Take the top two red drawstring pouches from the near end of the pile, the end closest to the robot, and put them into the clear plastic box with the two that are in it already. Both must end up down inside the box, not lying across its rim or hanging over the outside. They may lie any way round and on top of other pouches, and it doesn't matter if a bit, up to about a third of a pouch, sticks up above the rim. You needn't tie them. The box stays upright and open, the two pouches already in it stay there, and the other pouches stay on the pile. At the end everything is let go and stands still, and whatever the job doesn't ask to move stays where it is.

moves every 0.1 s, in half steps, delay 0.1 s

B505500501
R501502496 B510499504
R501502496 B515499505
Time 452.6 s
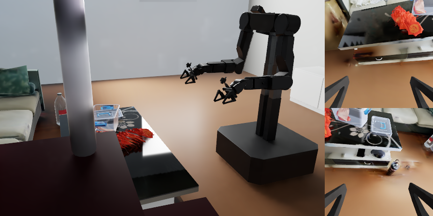C520 R544642791417553482469483594099e654618833 L589640656424553463467517593099e702618690

R501502496 B519499506
R501502496 B520498507
R501502496 B521498507
R501502496 B520498507
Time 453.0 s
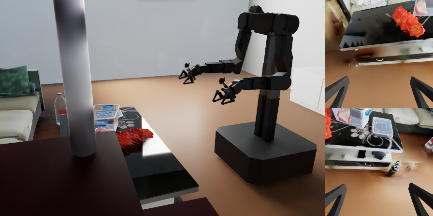C520 R540642788417553482468483593099e650618831 L587640653424553462466517592099e699618689

R501500496 B520498507
B520498507
B521497507
B521497506
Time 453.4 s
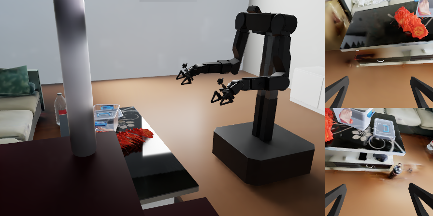C520 R536642784418553480467483593099e645618829 L584640650425553461465517592099e696618687

B521497506
B521497506
B520497507
B520497507
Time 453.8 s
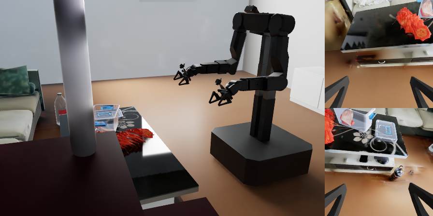C520 R531642780418553479466483592099e639618827 L580640647425553460463517591099e692618686

B520497507
B520497507
B521497507
B521498507
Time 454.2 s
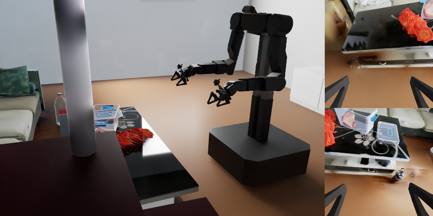C520 R526642776418553478464483592099e634618824 L578640644426553459462517591099e688618684

B521498507
B521498507
B520498507
B520497506
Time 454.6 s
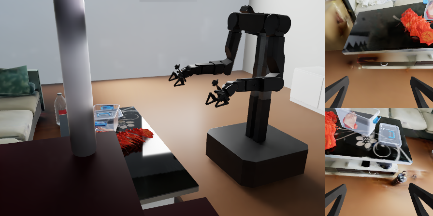C520 R521642772418553477463483591099e628618822 L575640641427553458461517590099e685618683

B520497506
B520497507
B521497507
B521498507
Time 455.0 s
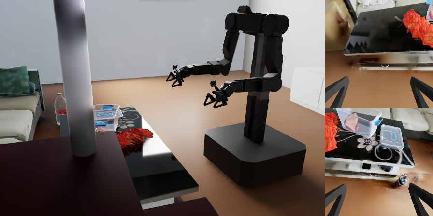C520 R516642768419553476462483591099e623618819 L572640638427553457459517590099e681618681

B521498507
B521498507
B521498506
B520498506
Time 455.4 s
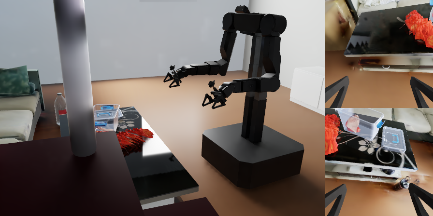C520 R512642764419553475461483590099e617618817 L569640634428553456458517589099e678618679

B520498507
B520498507
B520498507
B521498507
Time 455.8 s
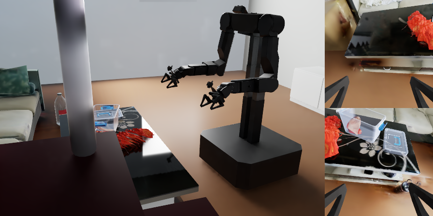C520 R507642760420553473459483590099e612618814 L566640631428553455457517589099e675618678

B521498507
B521499507
B521499507
B521499506
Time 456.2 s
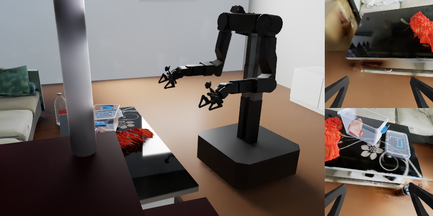C520 R502642756420553472458483589099e606618812 L563640628429553454456517588099e671618676

B521499506
B521499506
B520500507
B520500507
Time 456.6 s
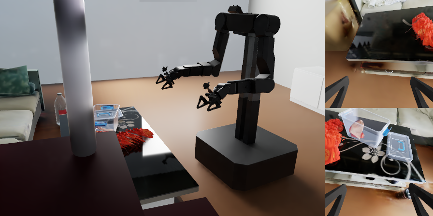C520 R498642752420553471457483589099e601618809 L560640625430553453455517587099e668618674

B520500507
B521500507
B521500507
B521500507
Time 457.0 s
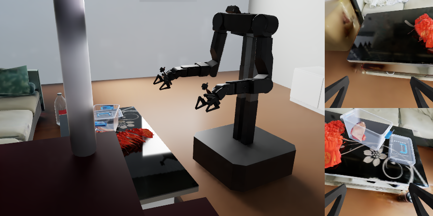C520 R493642748421553470456483588099e596618806 L558640622430553452453517587099e664618672

B521499507
B521499507
B521499507
B521500506
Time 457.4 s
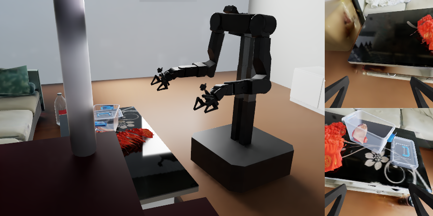C520 R489642744421553469454483587099e591618803 L556640618431553451452517586099e661618670

B521500506
B521500507
B520500507
B520500507
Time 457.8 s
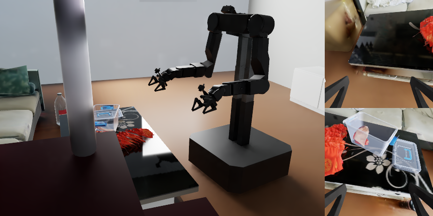C520 R485642739422553468453483587099e586618800 L553640615432553450451517585099e658618668

B520500507
B521499507
B521499507
B521499507
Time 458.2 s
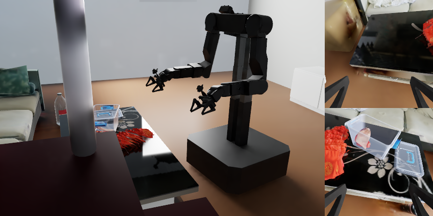C520 R481642735422553467452483586099e581618797 L551640611432553449450517585099e655618666

B521499506
B521500506
B521500507
B521500507
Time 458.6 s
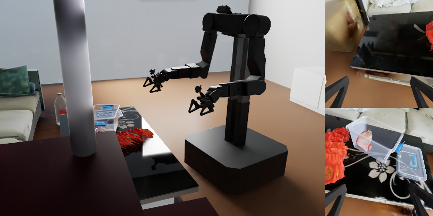C520 R476642730422553466451483585099e575618794 L548640608433553448448517584099e651618664

B521500507
B521500507
B521500506
B521499506
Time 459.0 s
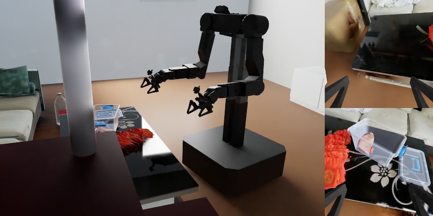C520 R472642725423553465449483585099e570618791 L546640604434553447447517583099e648618662

B521499507
B521499507
B521500507
B521500507
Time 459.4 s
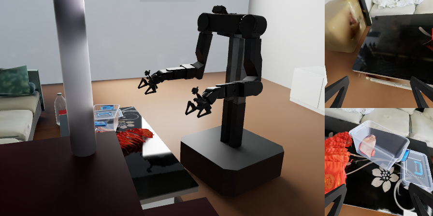C520 R468642721424553464448483584099e565618788 L543640600435553446446517582099e645618660

B521500507
B521500507
B520499507
B520499506
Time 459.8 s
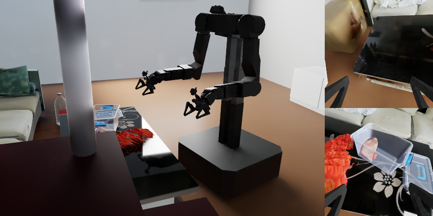C520 R464642716424553462447483583099e560618784 L541640597435553445445517582099e642618658

B520499506
B521500507
B521500507
B521500507
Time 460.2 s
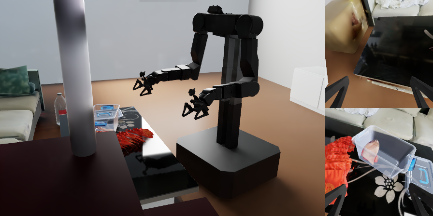C520 R460642712425553461446483582099e556618781 L539640593436553444444517581099e639618656

B521500507
B521499507
B521499507
B521499507
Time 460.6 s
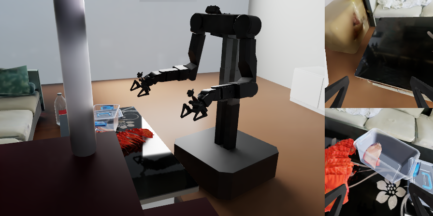C520 R457642706425553460445483582099e551618777 L537640589437553444443517580099e636618653

B521500506
B521500506
B521500507
B521500507
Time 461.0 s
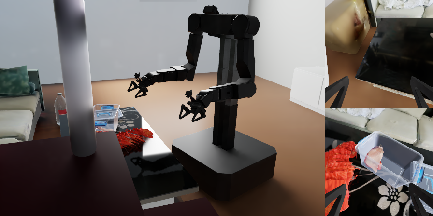C520 R453642702426553459444483581099e546618774 L534640585438553443442517579099e633618651

B521499507
B521499507
B521499507
B521499507
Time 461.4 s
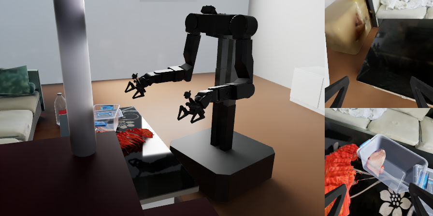C520 R449642697426553458443483580099e541618770 L532640582439553442440517578099e630618648

B521500506
B521500506
B521500506
B521499507
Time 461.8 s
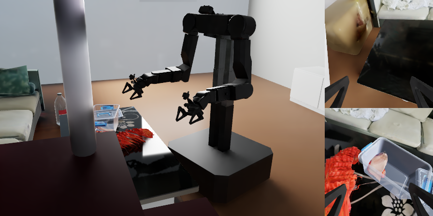C520 R445642692427553457441483579099e537618766 L530640578439553441439517578099e627618646

B521499507
B521499507
B521499507
B521500507
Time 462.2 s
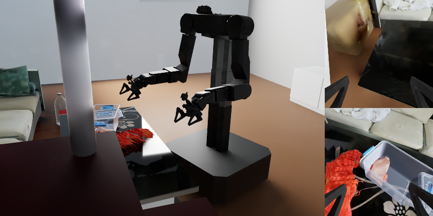C520 R442642687427553456440483578099e532618763 L528640574440553440438517577099e624618643

B521500507
B521500507
B521500507
B521499507
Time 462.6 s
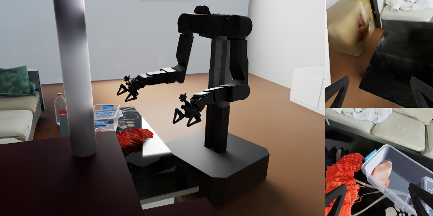C520 R438642681428553455439483578099e527618759 L527640570441553439437517576099e621618641

B521499507
B521499507
B521499506
B521499506
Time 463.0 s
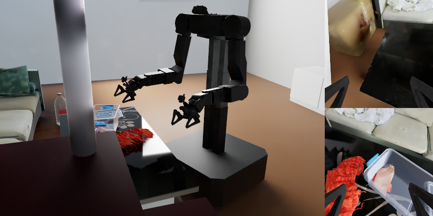C520 R435642676429553454438483577099e523618755 L525640566442553438436517575099e618618638

B516500505
B511500503
B506501501
hold
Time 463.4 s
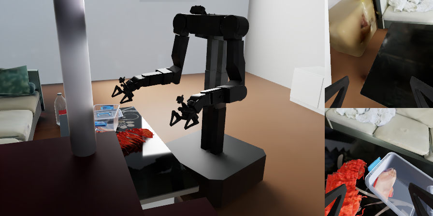C520 R432642672429553453437483576099e520618752 L523640563443553438435517574099e616618636

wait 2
R520514498504502495500
R538526495506504490500
R563538488509506484500
R580544483512506479500
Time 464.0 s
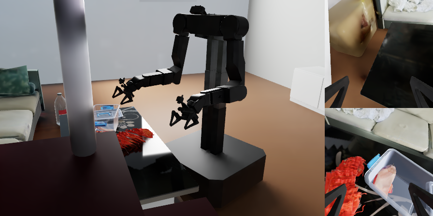C520 R434645673430558458439483578099e521619750 L523640563443553438435517574099e615618636

R582542483512506476500
R573536485514506478500
R571536487515508476500
R574538484515508473500
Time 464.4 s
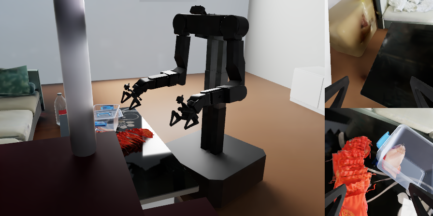C520 R448653672439573470441483579099e528621746 L523640563443553438435517574099e615618636

R577540484515508473500
R574544487516510475500
R573550488516510472500e512502476
R576558488517508470500e502502479
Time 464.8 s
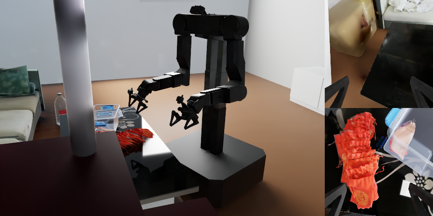C520 R460659670450585484446484583099e533622739 L523640563443553438435517574099e615618636

R567558489518504473500
R562556489516508475500
R560556482515508476500
R551554477512506479500e489498467
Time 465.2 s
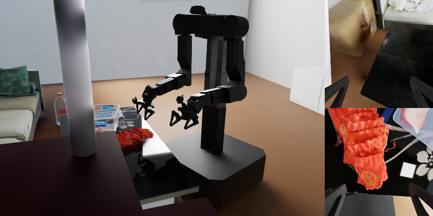C520 R473671671467594497448484584099e535622735 L523640563443553438435517574099e615618636

R529536485508502488500e476498485
R513536490508498494500
R496538505507502495500
R496540505507502495500
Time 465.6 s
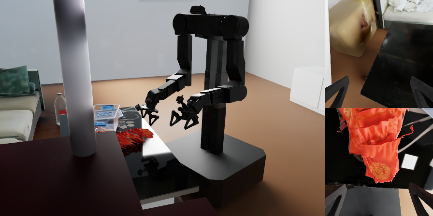C520 R480678668475597503449484584099e534622731 L523640563443553438435517574099e615618636

R497530503
R496526502e470498501
R494522498e465496504
R483516501505494504500
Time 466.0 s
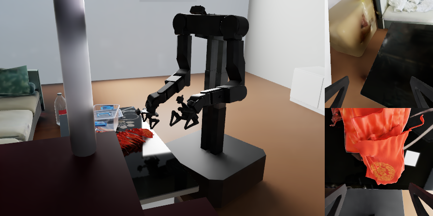C520 R481684668478597504450485585099e532621730 L523640563443553438435517574099e615618636

R483514504
R486516504
R486518504
R486514504
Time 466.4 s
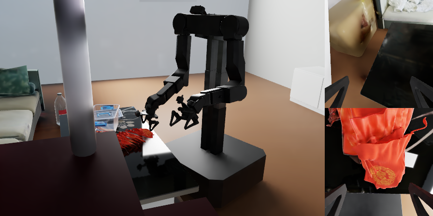C520 R480687668477597505449484584099e529621730 L523640563443553438435517574099e615618636

R489508504e475498505
R489502504e476498506
R482498506
R487498502
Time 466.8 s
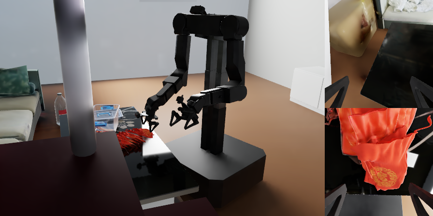C520 R480689668477597504449484584099e527621731 L523640563443553438435517574099e615618636

R487500502
R490500502
R492500504
R497502503
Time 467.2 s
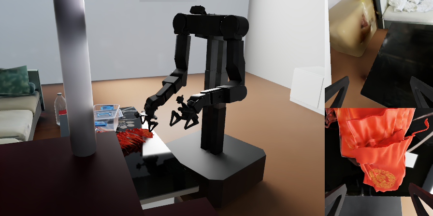C520 R478688668477597505449484584099e526620730 L523640563443553438435517574099e615618636

hold
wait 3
R496514499500496500500
R492526501500492500500
R492532504501494498500
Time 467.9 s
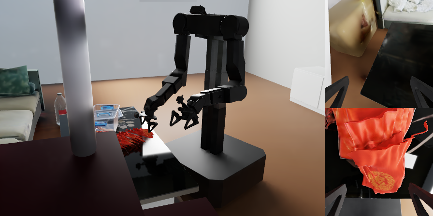C520 R478690668476597504447483583099e525620730 L523640563443553438435517574099e615618636

R490530505
R495522503
R495516503
R493510505e482498506
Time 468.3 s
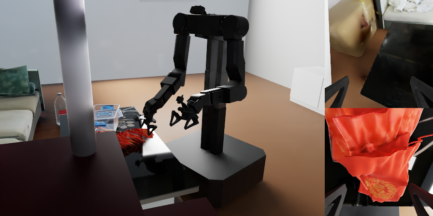C520 R476695669476597504445483582099e523620729 L523640563443553438435517574099e615618636

R494506508e479498509
R485498511
R491498508
R496498502
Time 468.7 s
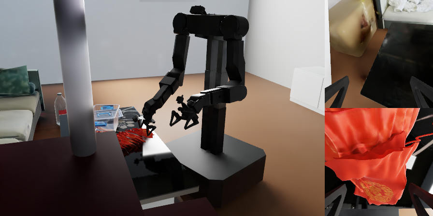C520 R475696671476597505446483582099e520619731 L523640563443553438435517574099e615618636

R497498500
R498500499
R498502499
R497506497
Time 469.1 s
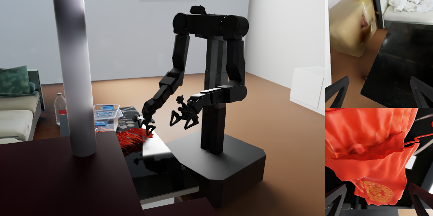C520 R475696671476597505446483582099e520619731 L523640563443553438435517574099e615618636

R497510497
R500512497495500496500
R502510494492498494500e486498504
R498504499495500496483e488498505
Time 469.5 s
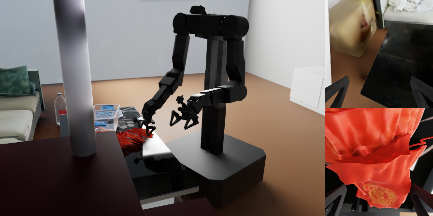C520 R475698670478598501445487583099e519619731 L523640563443553438435517574099e615618636

R495502503502498501483
R498500496500500500490
R501500493500500500492
R500500494500500500493
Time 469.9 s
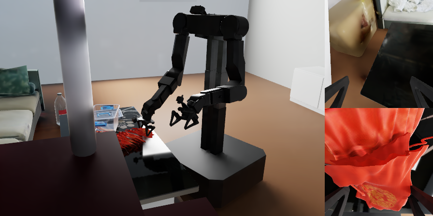C520 R474698671479598501445488583089e518619732 L523640563443553438435517574099e615618636

R502500494500500500493
R502500494
R503500497
R503500497
R503500497
R503500497
R504500495
R504500495
R505500497
R503500497
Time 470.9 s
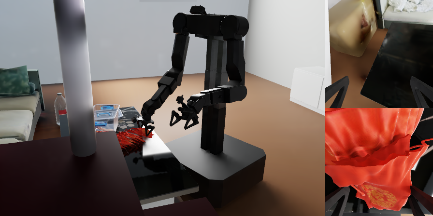C520 R474698671479598501445487583089e518619731 L523640563443553438435517574099e615618636

hold
hold
R501478498
R500456500
R481430504
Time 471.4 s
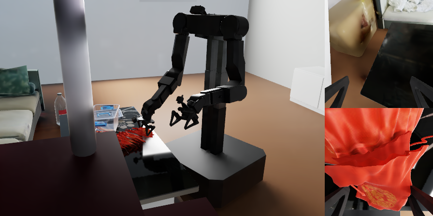C520 R475696670480598502445487583089e517619732 L523640563443553438435517574099e615618636

R464424524
R436420551499506507490
R421414556497514510490
R416414552494520513504
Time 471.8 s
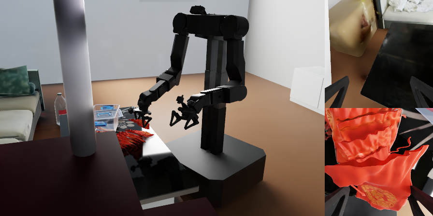C520 R468680671480598501447488584088e515618737 L523640563443553438435517574099e616618636

R414416553494524513500
R418424551495524512500
R416428547494522513500
R419434536494520513500
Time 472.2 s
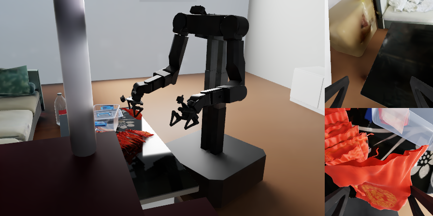C520 R455667680475597502461488591088e510617742 L523640563443553438435517574099e616618636

R425440536494520513500
R429448537497518513500
R430450540498518512500
R427450540497518510500
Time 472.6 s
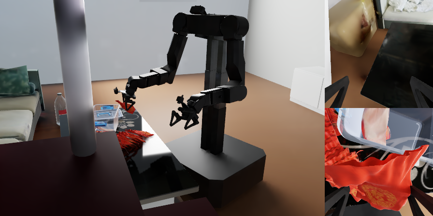C520 R444658684469595502473489596088e506615744 L523640563443553438435517574099e616618636

R423450542495520512500
R426456544497520510500
R427462546498518509500
R424468546498518509500
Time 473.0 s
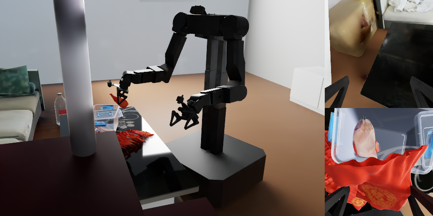C520 R432649689464593503485491598088e501612744 L523640563443553438435517574099e616618636

R423476550499518507500
R425484552500516506500
R428490551499516504500
R451496542500512503500
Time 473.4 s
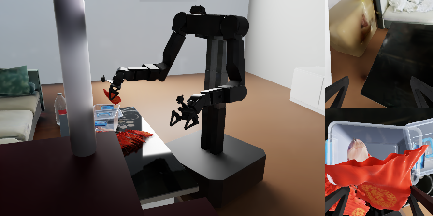C520 R419645695459591504495493600088e495609743 L523640563443553438435517574099e616618636

R458502540502510501500
R459506536500508503500e476484513
R455504538500508503500
R458498540505508504500
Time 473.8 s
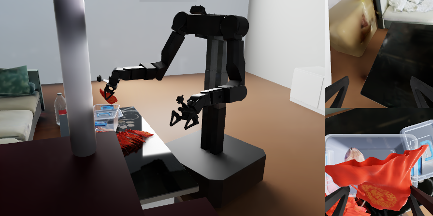C520 R412645698458591505500495600088e492607743 L523640563443553438435517574099e616618636

R470504529
R478510523
R478508526
R477506527
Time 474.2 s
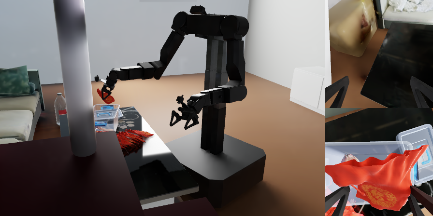C520 R408647700458590507502494600088e489605743 L523640563443553438435517574099e616618636

R474502528
R475502529
R478500529
R484500525
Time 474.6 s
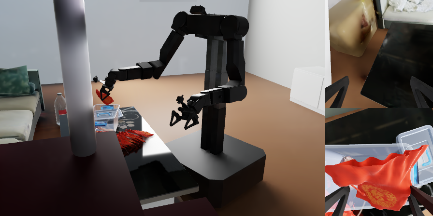C520 R406648701458590507502493600088e488605743 L523640563443553438435517574099e616618636

R486498522
R488496521
R489494519
R489494519
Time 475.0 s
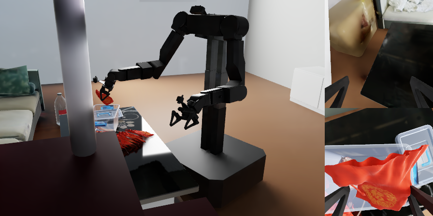C520 R406648702458590507502493600088e488604743 L523640563443553438435517574099e616618636

R489496517
R494498508
hold
hold
